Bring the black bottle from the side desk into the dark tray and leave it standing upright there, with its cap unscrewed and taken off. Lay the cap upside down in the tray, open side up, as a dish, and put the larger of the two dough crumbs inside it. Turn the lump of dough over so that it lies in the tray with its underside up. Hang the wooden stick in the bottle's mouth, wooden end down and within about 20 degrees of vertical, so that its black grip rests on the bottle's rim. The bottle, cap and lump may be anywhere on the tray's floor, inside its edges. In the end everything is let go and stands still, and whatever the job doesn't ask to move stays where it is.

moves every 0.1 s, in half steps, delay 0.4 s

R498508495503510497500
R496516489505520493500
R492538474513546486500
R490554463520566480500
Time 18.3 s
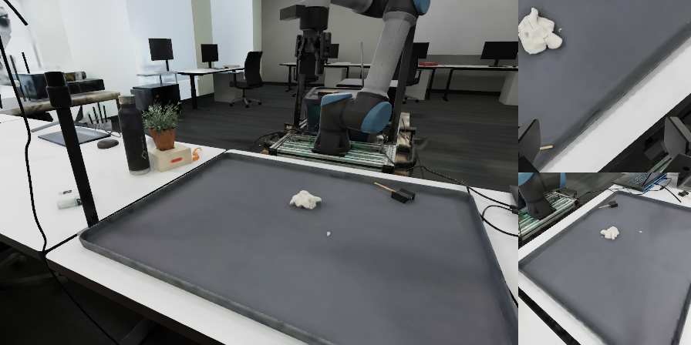C524 R535520463498600498464502593085

R486576448534592478500
R485586441541602477500
R482594437550610481500
R484592438555608485500
R484592438562604493500
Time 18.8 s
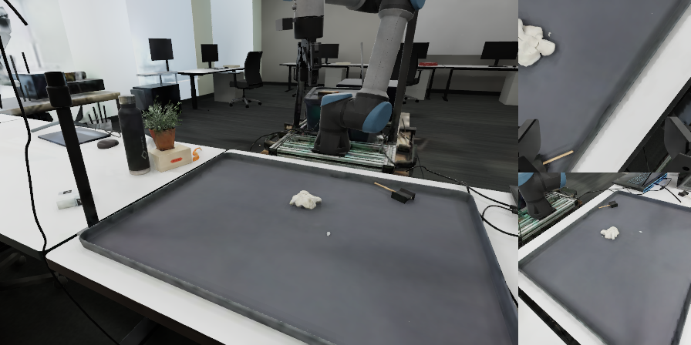C524 R533527458507600505494495600085

R485592436568602495500
R483592435574598502500
R483592435577596504500
R485592436583588510500
R485592436587584512500
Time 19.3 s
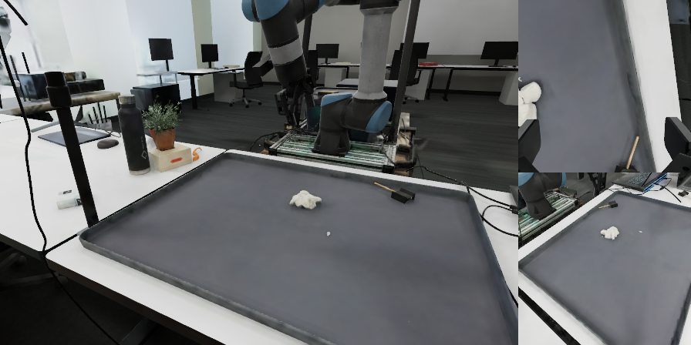C524 R529546444533590528565457563085

R485592436593576517500
R482592437596572521500
R486584443591560523500
R487574450582550521500
R493552466557532514500
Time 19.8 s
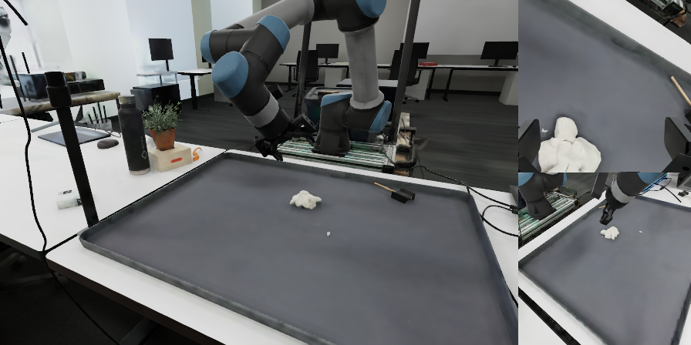C524 R525566429555569547583451474085

R497538477540520509500
R504518491518508504500
R503510497509502500500
R504502502
R504502502
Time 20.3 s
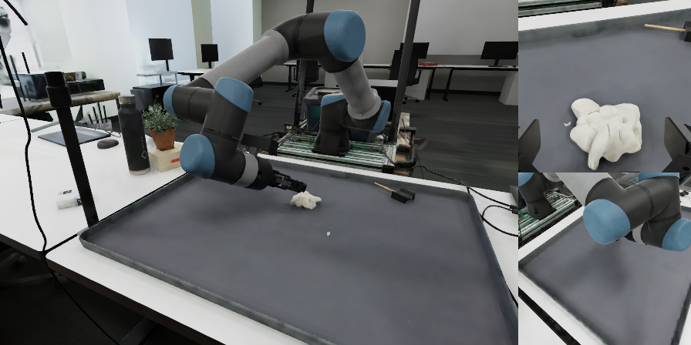C524 R521582418567547557566495425085

R504502502
R504504502
R504502502
hold
hold
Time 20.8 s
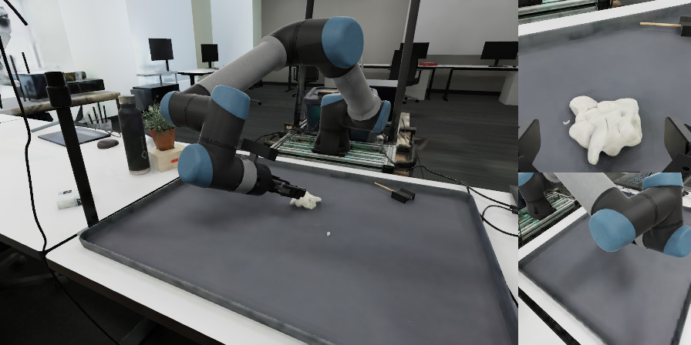C524 R521583417568544558565500424085

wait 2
R505508504503500499500
R510514507503500497500
R521530516509500491500
R530540522511500485500
R535550529514500484500
R535550529510500487500
R529540524508500492500
R522530519
R515518511
R509514509
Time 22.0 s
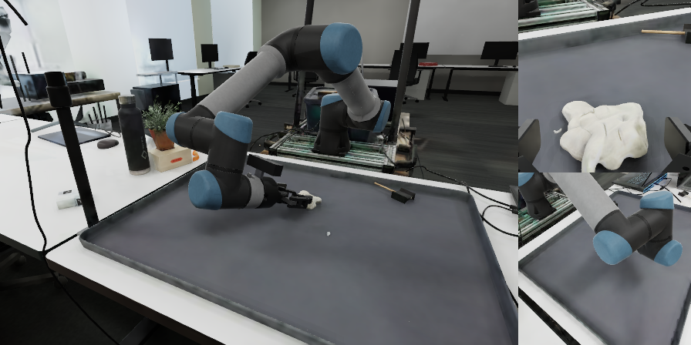C524 R527591421571534561565500424085

R504504502
hold
hold
hold
hold
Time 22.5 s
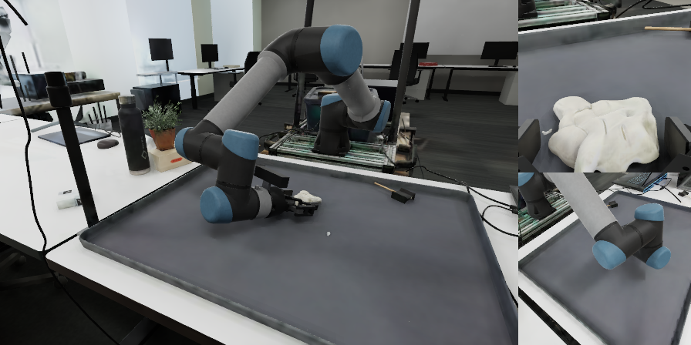C524 R531597425572530562565500424085

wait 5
R500498500500502500460
R500496500500502500460
R500496500500500500460
R499498502500500500460
R499498502500500500460
R498500499500500500460
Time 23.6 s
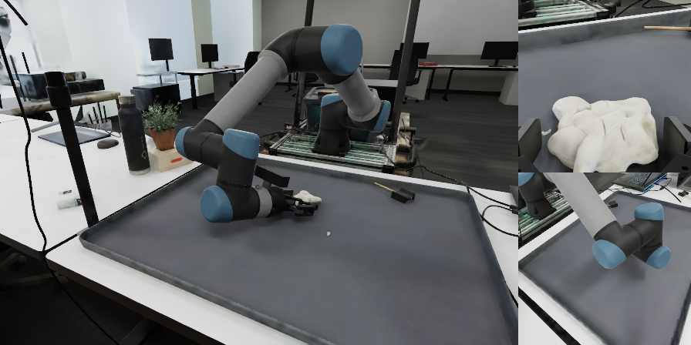C524 R531596425573530562565500424077

R498490499493498497490
R498480499488496492490
R502462501472488479490
R504450502460482467490
R508454501437472450490
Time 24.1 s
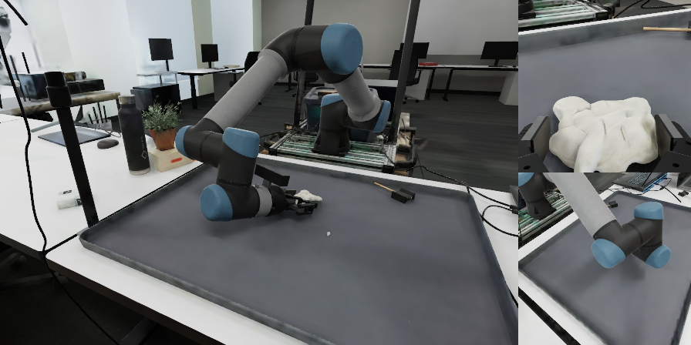C524 R531596425573531562565500424070

R513468501424466440490
R515480500414462433490
R518480499413460431490
R518482499413460431490
R520486500414458431490
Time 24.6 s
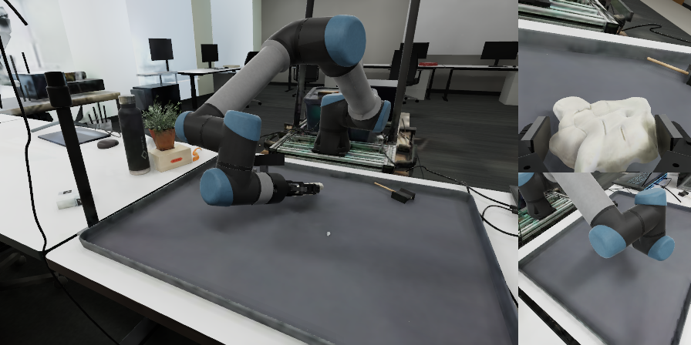C524 R532588425572532561569463438070

R519492502414458433490
R518496499414458433490
R518502499414456433490
R518506499414456433490
R519512502414454433490
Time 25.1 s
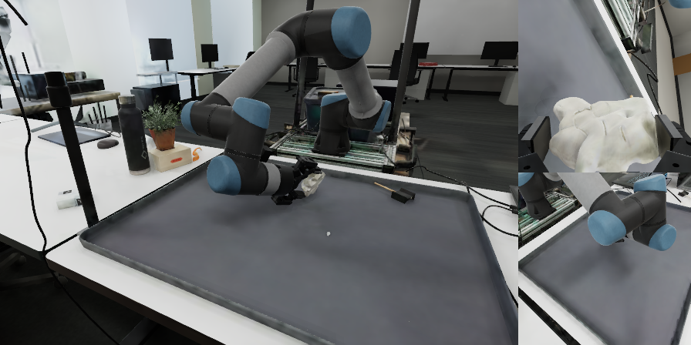C524 R535584425571535561542409504070

R517514501416454432490
R518516499415452434490
R518518499415452434490
R515526500427458443490
R511532500440464452490
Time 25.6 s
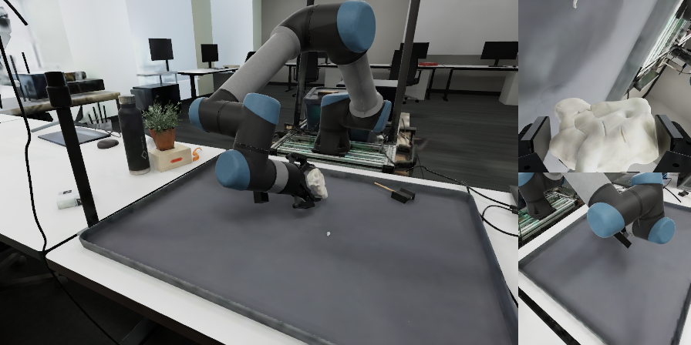C524 R539585425570539560483428567070

R506530501461478470490
R504528500475486478490
R504520502491494491490
R502512501
R502506501
